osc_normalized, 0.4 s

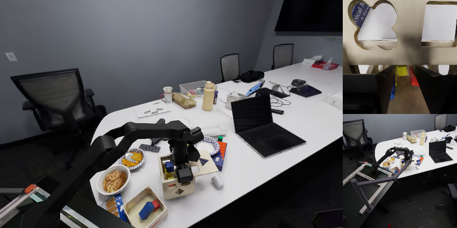R 405 -267 97, 0 0 -100, -81 -59 0, 35. Camera 32 -416 667, 76 37 -54, 41 -91 -4

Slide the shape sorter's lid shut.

[0.006, -0.035, 0.369, -0.034, -0.031, -0.001, 1.00]
